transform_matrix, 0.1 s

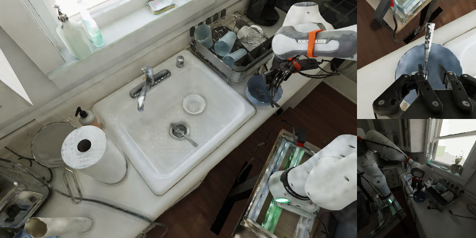R 263 -316 118, -19 16 -97, 69 72 -1, 32. Camera 335 373 835, 24 -39 -89, -84 -55 1
matrix: -0.700 0.689 -0.187 0.263 0.670 0.725 0.163 -0.316 0.248 -0.011 -0.969 0.118; gripper: 0.032

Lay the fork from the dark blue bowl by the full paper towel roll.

matrix: -0.696 0.695 -0.180 0.260 0.674 0.719 0.169 -0.315 0.247 -0.004 -0.969 0.108; gripper: 0.031
